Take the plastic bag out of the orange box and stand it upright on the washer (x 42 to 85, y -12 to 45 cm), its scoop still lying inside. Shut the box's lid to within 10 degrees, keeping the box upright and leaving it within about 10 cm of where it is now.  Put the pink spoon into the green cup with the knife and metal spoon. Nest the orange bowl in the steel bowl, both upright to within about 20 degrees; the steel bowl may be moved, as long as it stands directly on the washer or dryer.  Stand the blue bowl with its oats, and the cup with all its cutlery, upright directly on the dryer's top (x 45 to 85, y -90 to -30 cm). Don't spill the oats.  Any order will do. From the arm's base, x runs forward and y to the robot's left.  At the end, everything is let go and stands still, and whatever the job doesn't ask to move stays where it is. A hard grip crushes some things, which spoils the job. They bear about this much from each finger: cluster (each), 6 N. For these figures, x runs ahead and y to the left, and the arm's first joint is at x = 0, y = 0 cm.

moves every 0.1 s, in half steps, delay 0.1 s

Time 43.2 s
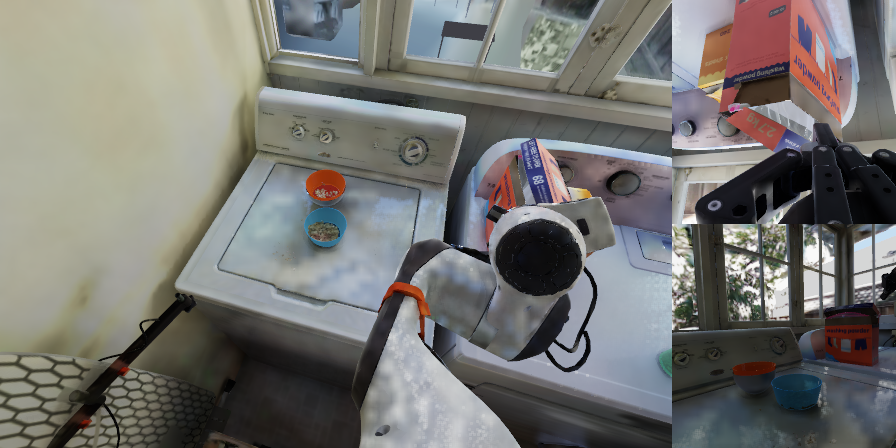C555 R588622338549567556424501565000e485562214

R501500496
hold
hold
hold
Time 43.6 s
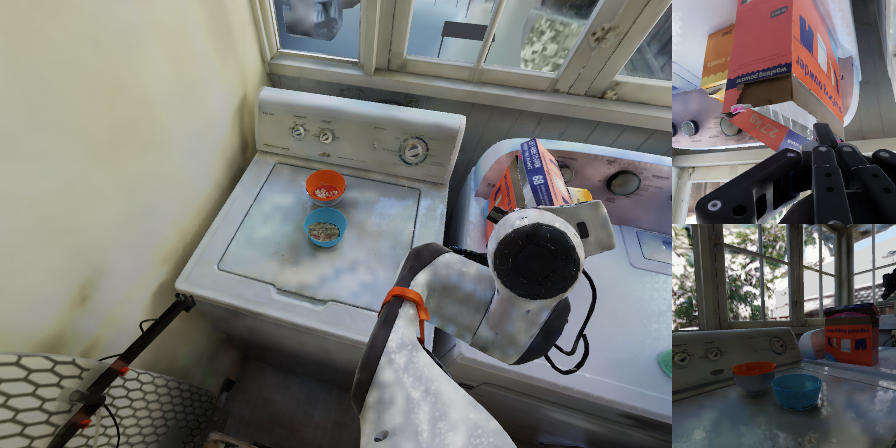C555 R588622337549567556425500566000e485562213

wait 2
R499500521499514502500
R497506534499526502500
R491510554499540502500
R498514561499544502500
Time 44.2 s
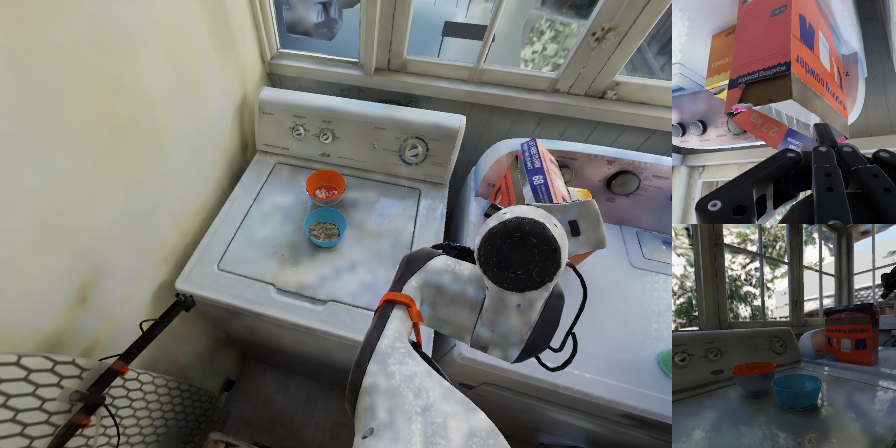C555 R586621338553566553430500571000e484562215

R524528569498540503500
R548542572498534503500
R574548565498524503500
R590552559499516502500
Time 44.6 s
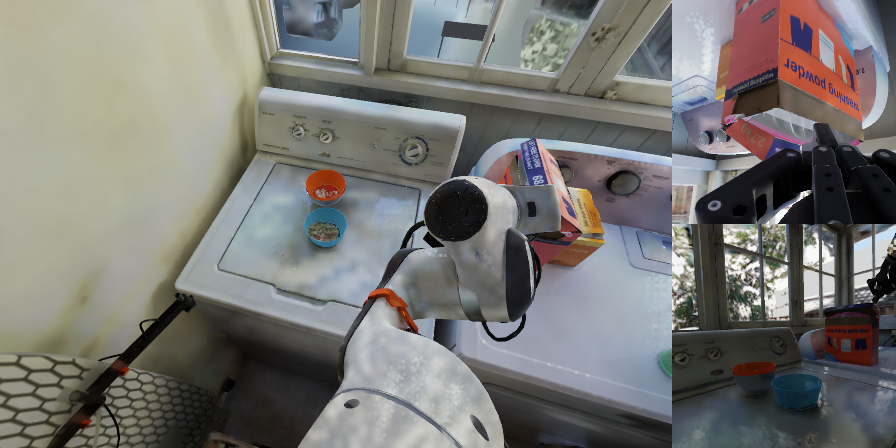C555 R585625345561566543443499582000e484562223

R598542547497510501500
R598526540
R592498534
R587476528
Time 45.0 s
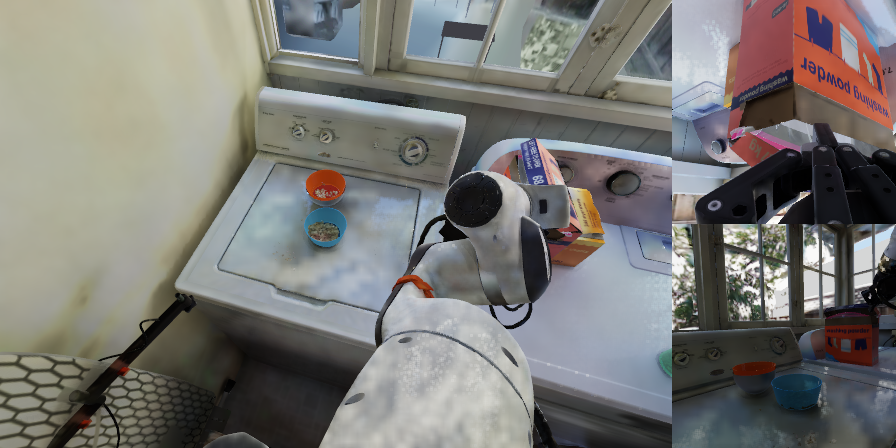C555 R598632349563567538448500585000e492564232

R578456520
R571444515
R572444511
R574448508
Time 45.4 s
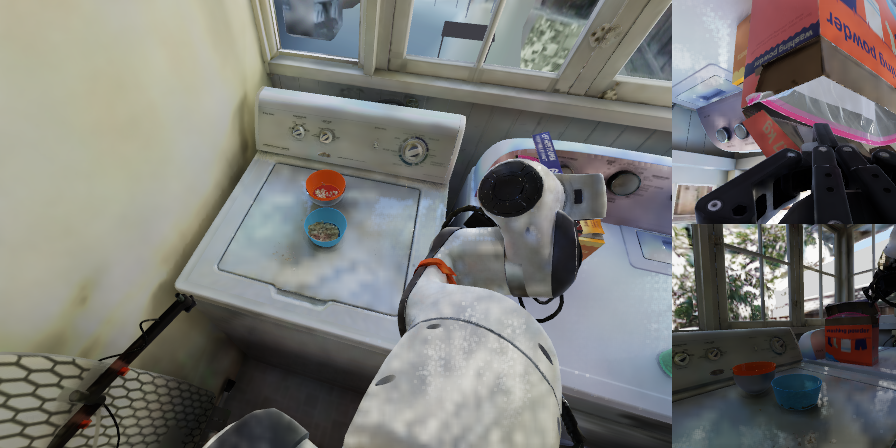C555 R608624349564565540448499585000e496565235

R580462505
R586474504495498504500
R590490504495496504500
R592500505495494504500
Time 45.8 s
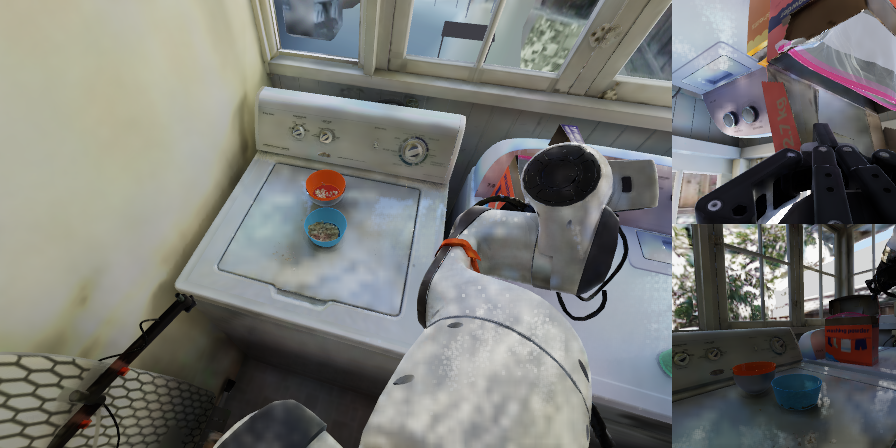C555 R617617347565565540448499585000e498566236

R563504513494478506500
R537504520497472505500
R512498525497458505500
R499494528499458502500
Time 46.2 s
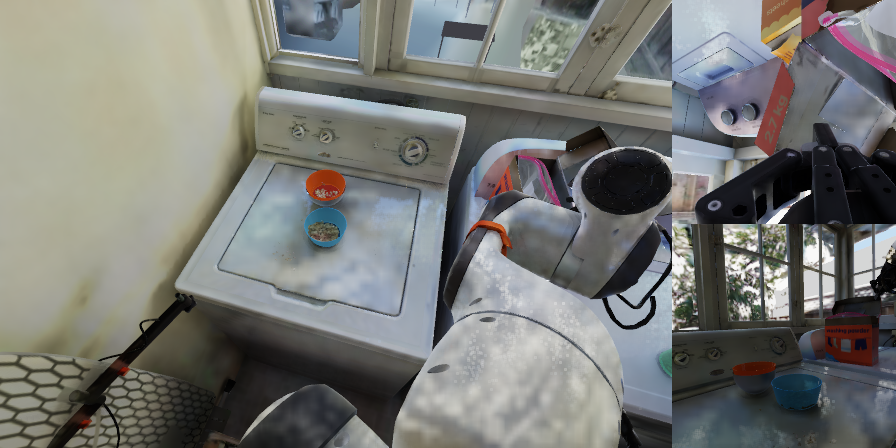C555 R626617345560567544441500581000e503568238

R490494527502450501540
R488496526502454501540
R479496525502444501540
R477496524502450501540
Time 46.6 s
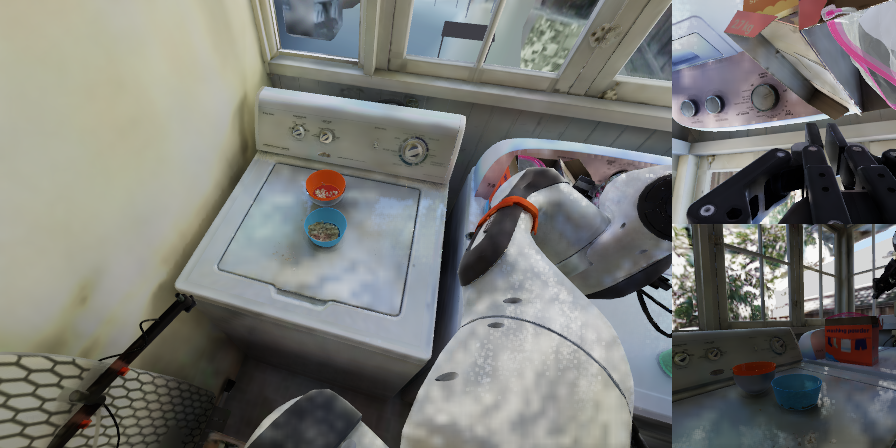C555 R625615346550566556425501567016e503568237

R468496527507436500539
R460498529513424499530
R453500529518410498521
R453500529522404495512
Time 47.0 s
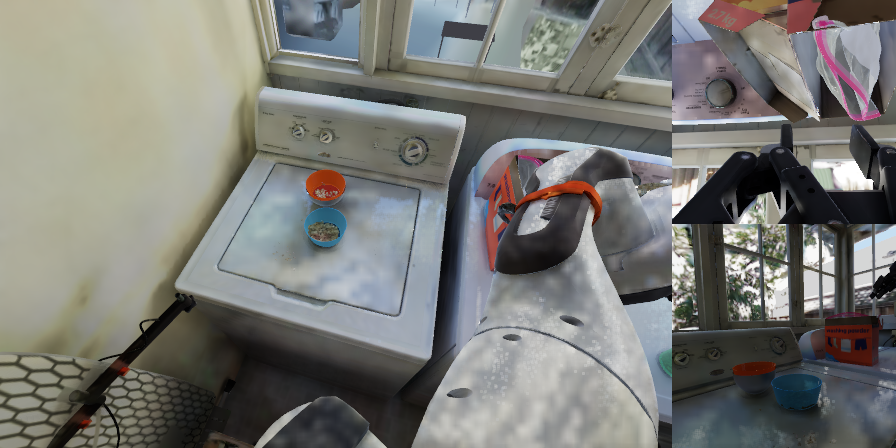C555 R620617347528565571407500537057e505568235

R470494531520428494500
R488490533518456495500
R494488539516476498500
R490486541512484500500
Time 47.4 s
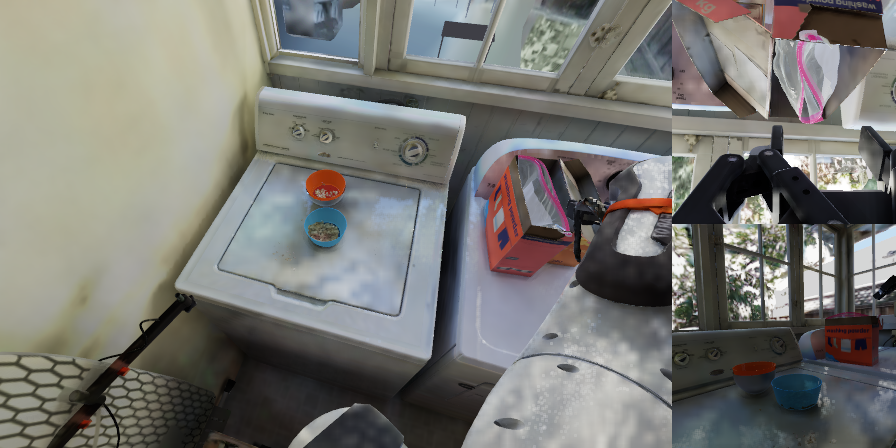C555 R618618346511561578401501513060e508569234

R489484536511488502500
R493484529511490502500
R499488521508492503500
R502496511505496503500
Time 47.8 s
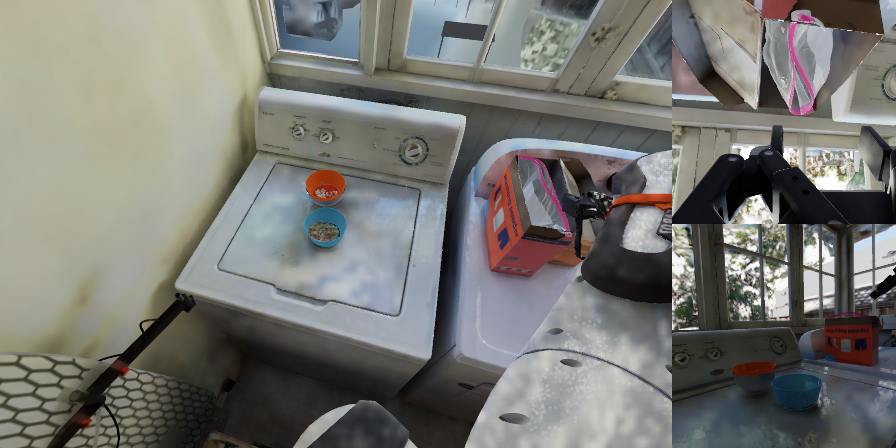C555 R616616350507559581400501509060e510570235

R504500505
hold
hold
hold
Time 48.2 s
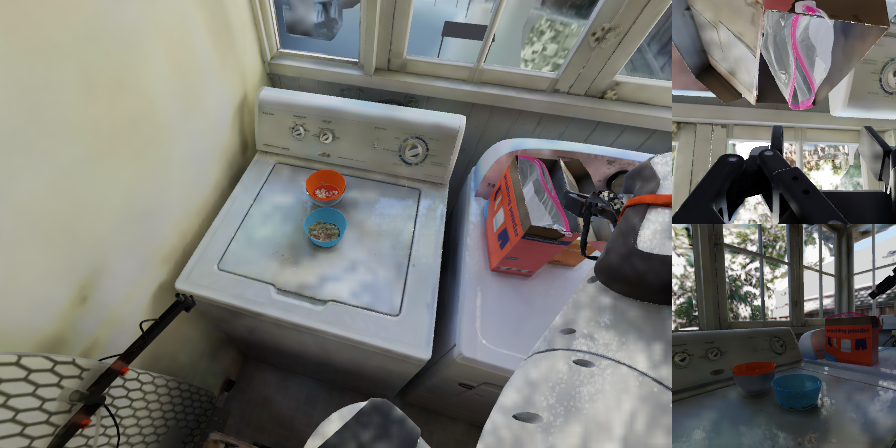C555 R617616351505557582400499507060e512571235

hold
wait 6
R498522513
R500546529
R502566544
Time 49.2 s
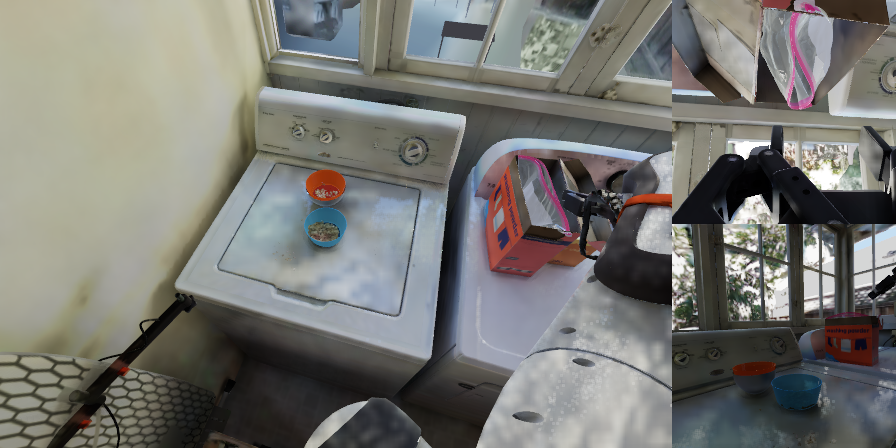C555 R616617352505557582400499507060e513571236

R506582557
R509580559
R513570556
R515556553
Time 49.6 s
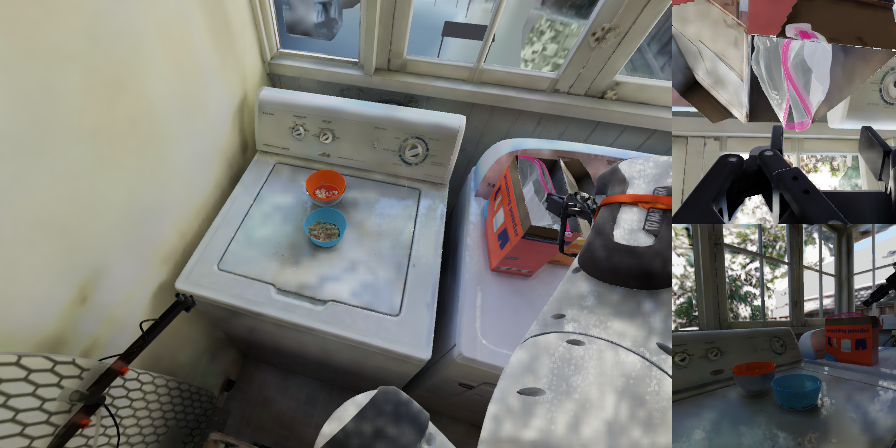C555 R615628358504558581400497506060e516574239

R517544551502502494500
R518536553502502494500
R519536555502502494500
R518526545502502494500
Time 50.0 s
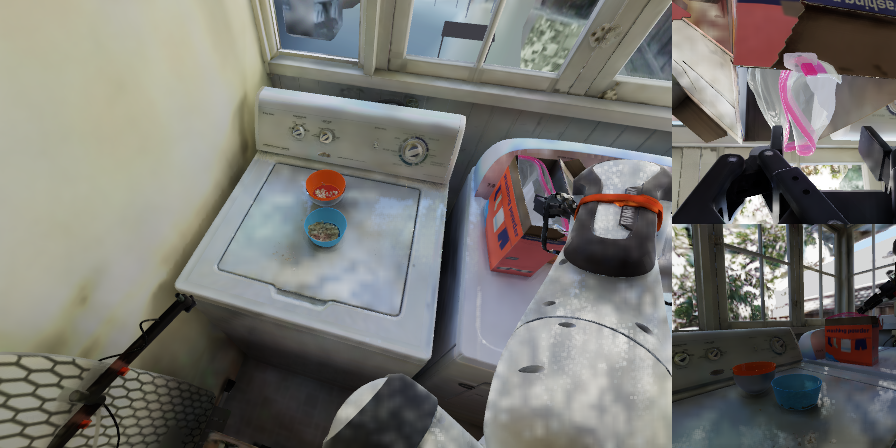C555 R615633363504558581400497507060e519576241

R519518534502502494500
R519510522502502494460
R519506515502502494460
R517504514502502494460
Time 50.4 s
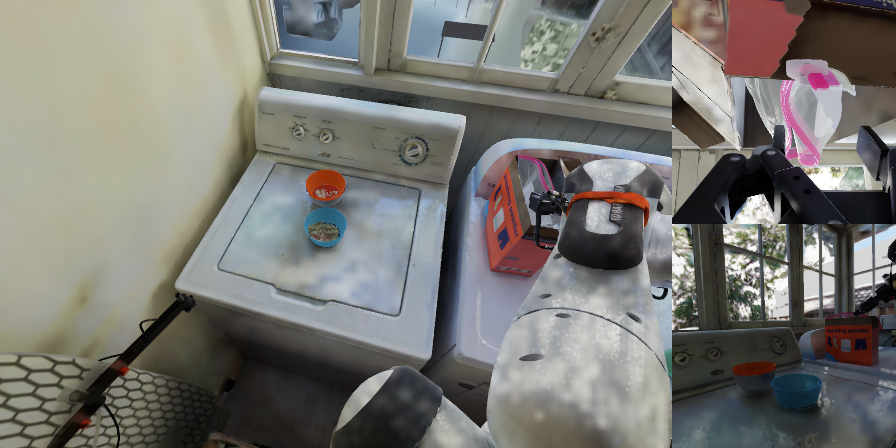C555 R615635366504558581400497507052e521578243

R516506513501502496460
R511506512501500496462
R505506510499500497471
R502506508499500497480
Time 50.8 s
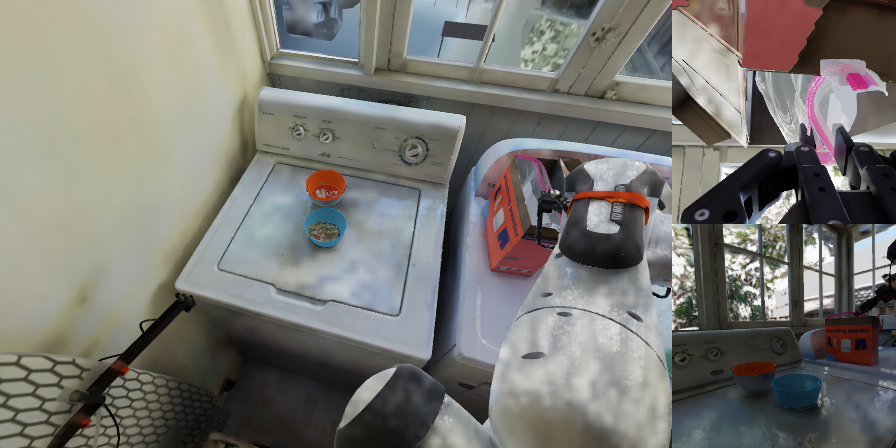C555 R617635367505557582400499507020e521578243

R502506504498500499481
R502506501498500499481
R501506498498500499481
R501506498
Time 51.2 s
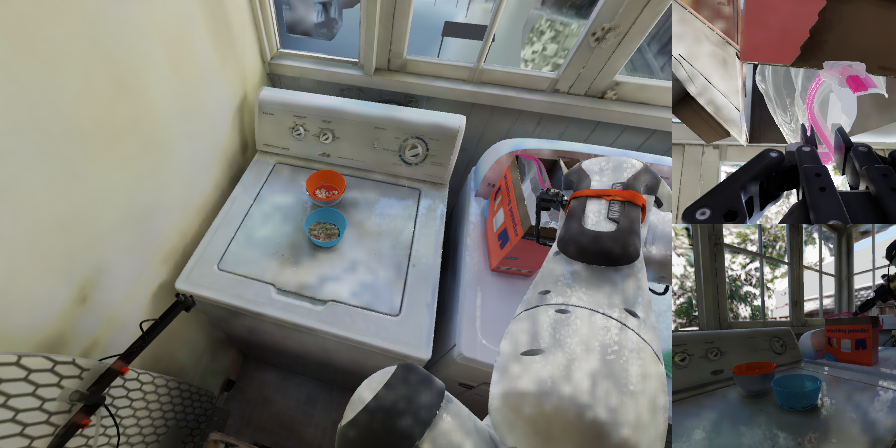C555 R617635368506557582400500507018e522579244

R501506496
R501506496
R501506496
R501506496
R501506496
R501506496
R501488496
R501468496
R501438496
R502410494
R501380496
R493358496503500507490
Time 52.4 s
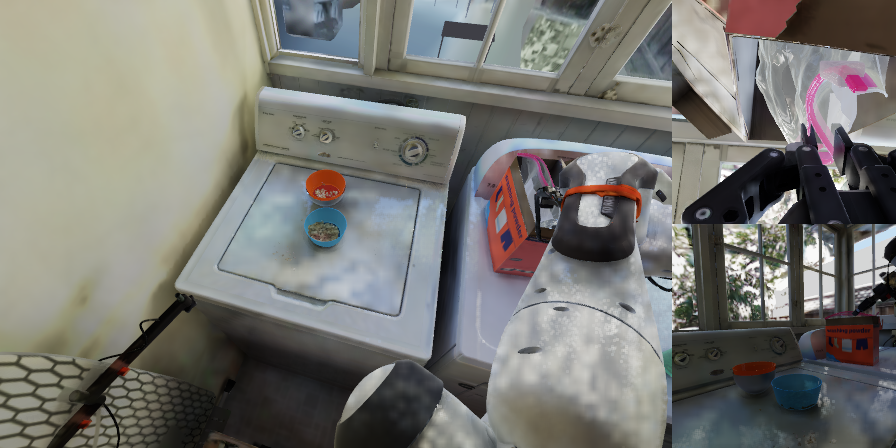C555 R619632368507559581400503507018e521579244

R489348495505500508490
R486348493505500508490
R483360494505500508490
R481374492505500508490
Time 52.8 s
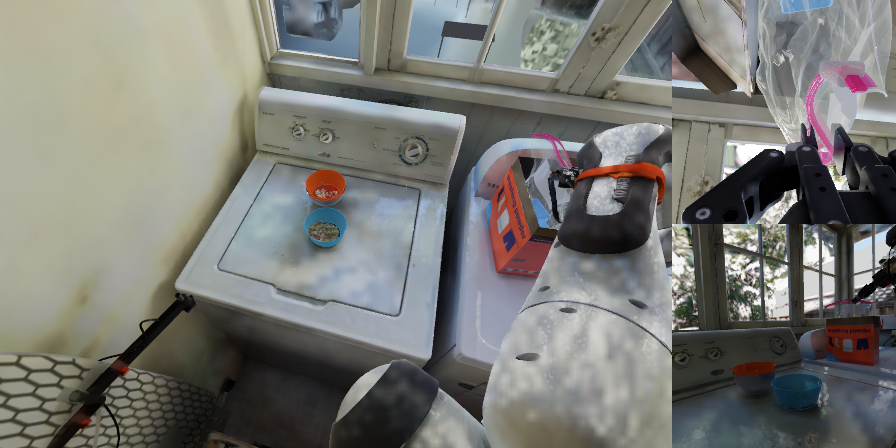C555 R620617369508558581400503507018e520578244

R481382492503500507490
R481388492502500508490
R481388492502500508490
R481386492503498509490
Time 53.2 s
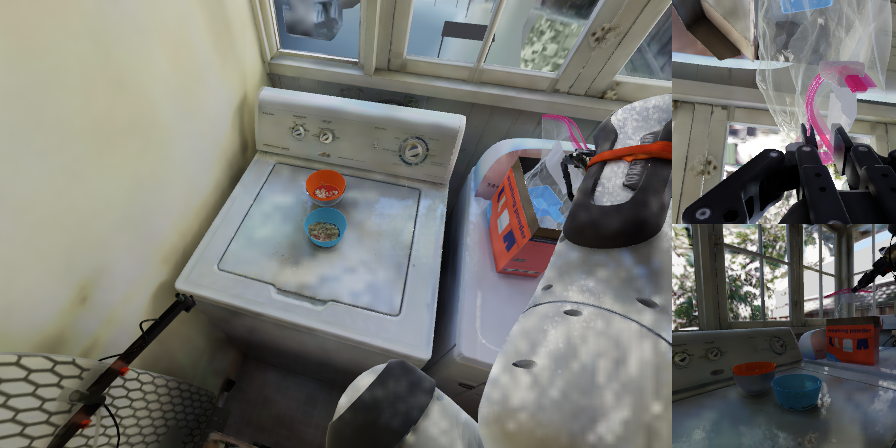C555 R620605369508558581400504508018e520578244

R483384494503498509490
R484386495503500509490
R488388497503500507490
R487390501505500508490
